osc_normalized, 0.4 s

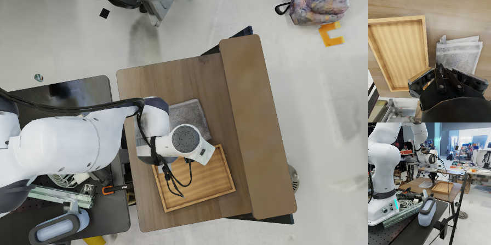R 590 5 54, 0 1 -100, -12 99 1, 9. Camera 575 -46 1121, 2 12 -99, 99 -13 0

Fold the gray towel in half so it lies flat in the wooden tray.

[0.098, -0.572, 0.135, 0.006, -0.005, 0.049, 1.00]
